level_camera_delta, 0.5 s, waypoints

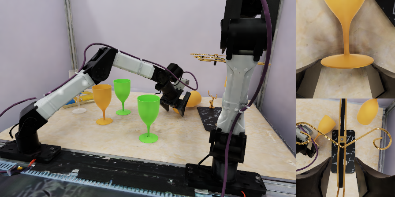R 324 75 814, 7 54 84, 100 0 -8, 44. L 136 382 919, 46 72 51, 73 2 -69, 86. Camera 403, 0 33 94, 100 0 0

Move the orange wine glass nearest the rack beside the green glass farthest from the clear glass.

R501500500500501500499 L513482508504500494501
